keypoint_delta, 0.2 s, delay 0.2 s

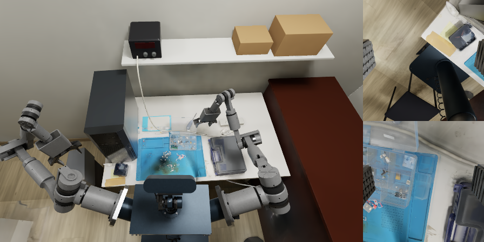R 156 1099 626, -17 98 6, 97 16 20, 81. L -525 918 335, 3 100 -4, 73 0 68, 81. Camera 1243, 1 86 51, 100 -2 0

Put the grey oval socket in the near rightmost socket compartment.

R341482437493494471487504488 L500500500500500500500500500
